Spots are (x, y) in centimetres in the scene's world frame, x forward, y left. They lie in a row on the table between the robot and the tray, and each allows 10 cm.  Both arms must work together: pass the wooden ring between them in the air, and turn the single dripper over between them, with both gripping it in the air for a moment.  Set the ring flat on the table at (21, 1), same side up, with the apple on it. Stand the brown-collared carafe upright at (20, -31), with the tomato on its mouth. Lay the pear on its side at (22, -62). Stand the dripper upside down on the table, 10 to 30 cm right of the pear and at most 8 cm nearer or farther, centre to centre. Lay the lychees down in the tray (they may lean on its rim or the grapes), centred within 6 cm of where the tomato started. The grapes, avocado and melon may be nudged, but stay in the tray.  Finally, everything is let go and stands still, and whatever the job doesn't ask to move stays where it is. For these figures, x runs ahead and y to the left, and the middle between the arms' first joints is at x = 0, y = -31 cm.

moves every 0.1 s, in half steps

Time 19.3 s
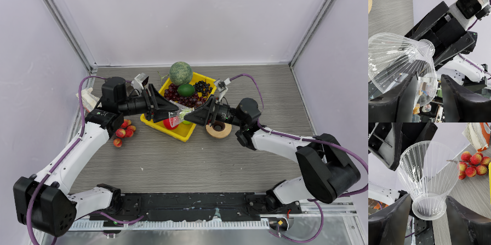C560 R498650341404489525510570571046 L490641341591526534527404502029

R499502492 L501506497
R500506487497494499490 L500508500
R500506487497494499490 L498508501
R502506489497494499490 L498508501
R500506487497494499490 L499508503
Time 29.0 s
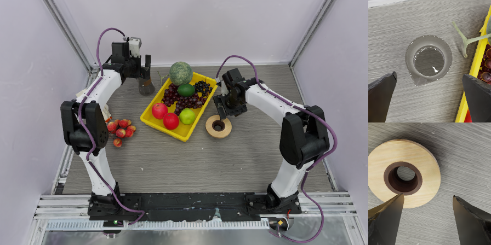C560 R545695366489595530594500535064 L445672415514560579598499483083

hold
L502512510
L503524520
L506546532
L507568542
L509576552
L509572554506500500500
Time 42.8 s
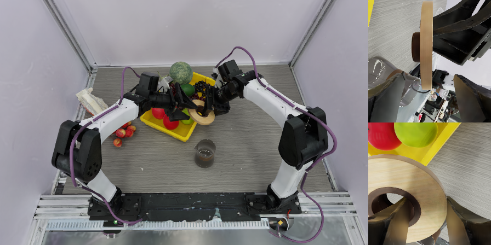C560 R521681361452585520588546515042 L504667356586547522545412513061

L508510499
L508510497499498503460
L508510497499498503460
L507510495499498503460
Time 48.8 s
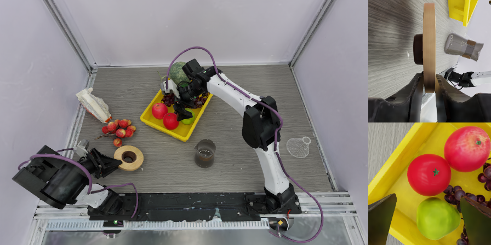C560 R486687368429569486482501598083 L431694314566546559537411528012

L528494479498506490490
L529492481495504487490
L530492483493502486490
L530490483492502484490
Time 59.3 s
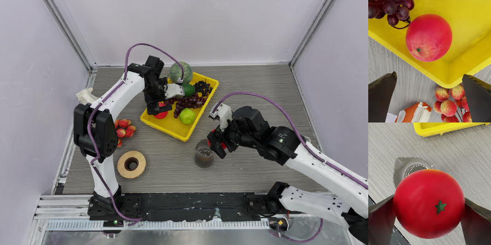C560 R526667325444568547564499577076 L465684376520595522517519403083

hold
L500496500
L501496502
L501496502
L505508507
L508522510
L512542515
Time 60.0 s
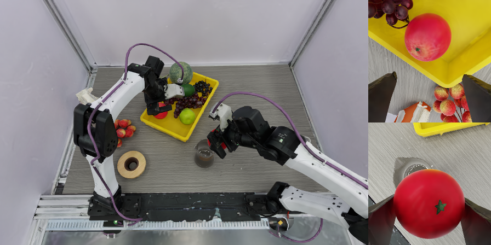C560 R526667325444568547564499577076 L465684376520595522517519403083

L514562520
L515588522
L515606524
L516604526
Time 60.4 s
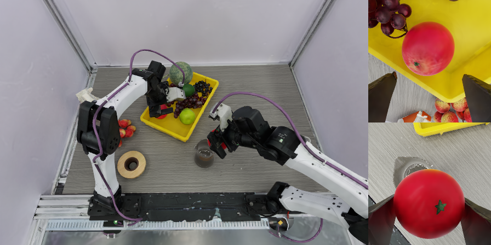C560 R526667325444568547564499577076 L465694377520596521517518403083

L516592526
L513566525
L511548519
R489504500 L509534512
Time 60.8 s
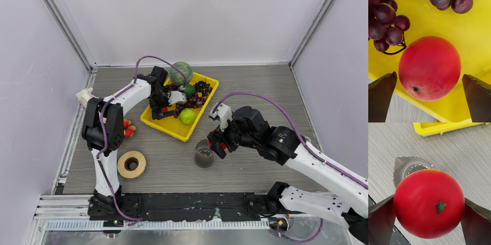C560 R526667325444569547563499577076 L467701380521595522517519403083

R476510498 L507528506
R450528497 L504528500
R429540499 L504528500
R439540508504504505490 L504528499
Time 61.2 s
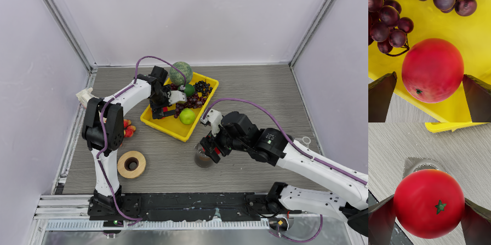C560 R520673322445572542560499580076 L467701381521595523517520404083

R457532516507508508490 L504528499
R480516520508510510490 L503526497496500501460
R492518514503508503490 L504518499498500501460
R501518508502506499490 L502508499500500500460
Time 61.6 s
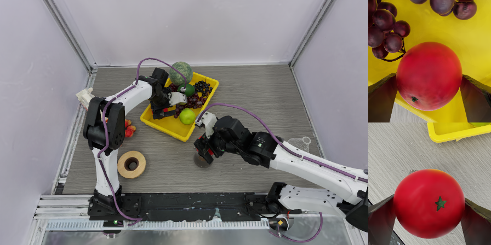C560 R516676323443569545561500579076 L467703381521595523517519403074

R500508506 L502506499500500500460
R500502504 L501494497498500501460
R500502504 L501482497498500501460
R500502504501504502514 L501438497
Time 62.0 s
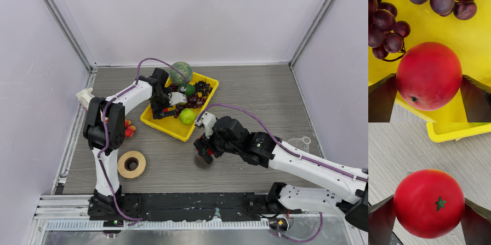C560 R516677324443569545562499579076 L467703381521595523517519403074

R501502504500504500509 L501396497
R504488500500502500509 L494348485498494501490
R506472498 L484322470500488500490
R512436491 L460338417494470502490
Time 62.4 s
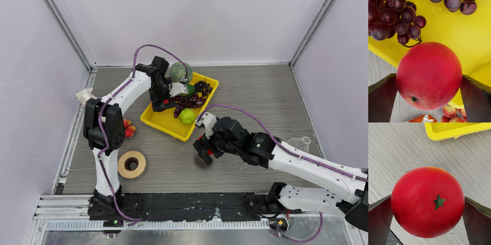C560 R516677324444569546563499578083 L469691383521595523518520404074

R516400486 L441350370491456505490
R507386506501502502500 L425382338493442505490
R498400524497504499500 L417416324495434504490
R486440565486508486500 L412468321495428504490
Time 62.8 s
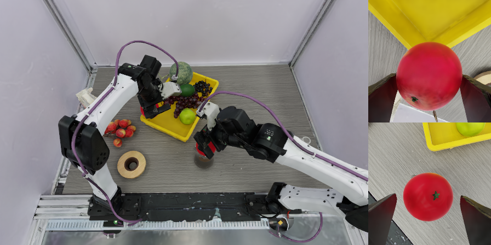C560 R516662325444568547564499577083 L460674361514596524541517410074

R477470598476510477500 L416498331498426505490
R468496625473512474500 L420530342501424504490
R463512629473508474500 L424546353510424503490
R462544623472506476500 L431562372515426501490
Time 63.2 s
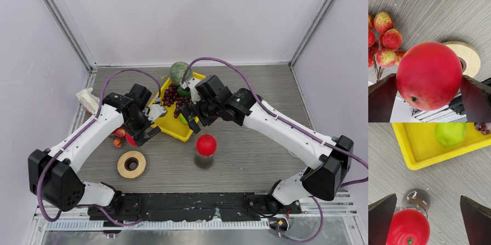C560 R510662344457579544571499570083 L449680336504598521564514424074

R461568625472506476500 L439570388519430499490
R468598616472506476500 L460550432521446499490
R472612609475506477500 L474530465518460497490
R485584574481502484500 L489504500516474498490
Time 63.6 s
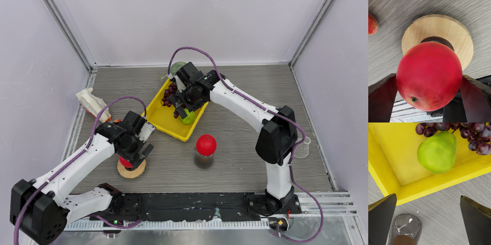C560 R501681366472590534576499565083 L442692318496597525582517445074

R494550547488500490500 L494494513515484499490
R503506520495498498500 L494488513511490500490
R504480511 L493488509509494501490
R507476508 L491488505508496504490
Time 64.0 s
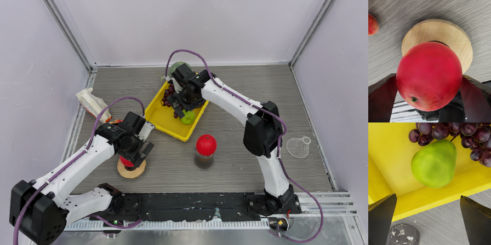C560 R500687369475592531576499565083 L442692319496596527584518449074

R507478506 L491488505508496504490
R507478506 L491488505507496502490
R507478506 L494490502
R507480506 L496494501
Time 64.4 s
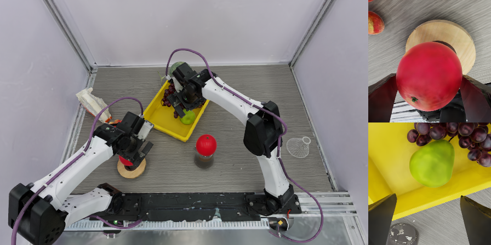C560 R501686370475592531576499565083 L441691320495595531585520451074

R505484502
R501490497
R499494496
R497494497
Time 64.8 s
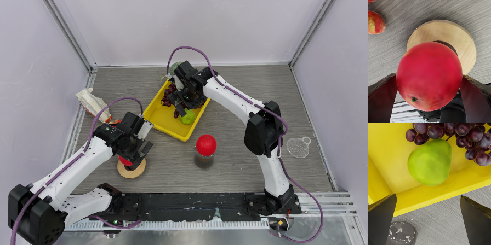C560 R502685370475592530576499565083 L441691320495595531585520451074

R497494499
R497496499
R498496501
R498496501
R498496501
R498496501
R498496501
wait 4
R498496501
hold
hold
R499510503 L497506492
R500526506 L494514483
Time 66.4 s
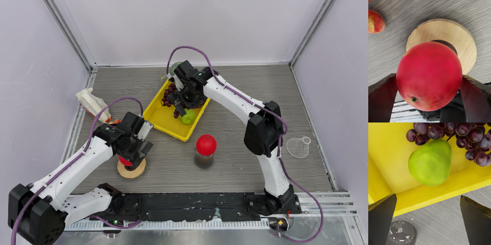C560 R501685370474592530576499566083 L441691319495595531585520451074

R497548510 L492528477
R495572510 L488542473
R492592514 L490550478
R490606519 L497548492
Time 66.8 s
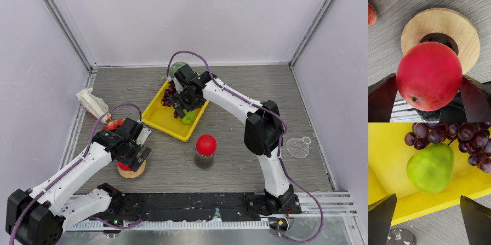C560 R501691371473591531576499566083 L439695315494596529584520450074

R489610521 L503536501
R488620519 L505526507
R494610513494500496500 L504518505
R499590509493500494500 L503516503
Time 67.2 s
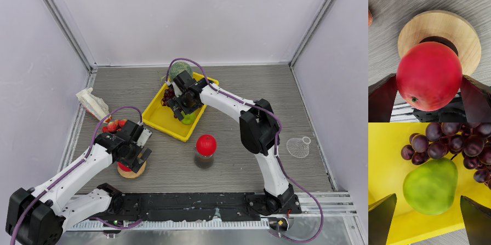C560 R498700374472590533576500566083 L439697316494595529584520450074

R503568503494500496500 L503514501
R504556500494500496500 L503514501
R506554500493500494500 L503514501502500499514
R509556497493500494500 L503514501502500499511
